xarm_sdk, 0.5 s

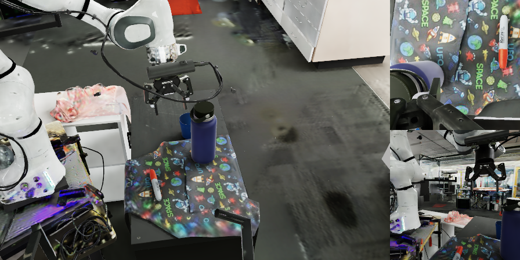R 413 -181 259, -4 -28 -96, -96 27 -4, 87. Camera 32 -977 952, 38 65 -66, 86 -51 -1
arm.set_servo_cartesian([412.7, -180.8, 258.8, -177.6, -15.9, -106.4])
arm.set_gripper_position(847)

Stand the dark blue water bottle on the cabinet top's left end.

arm.set_servo_cartesian([491.9, -184.3, 284.0, -180.0, -3.1, -104.6])
arm.set_gripper_position(848)
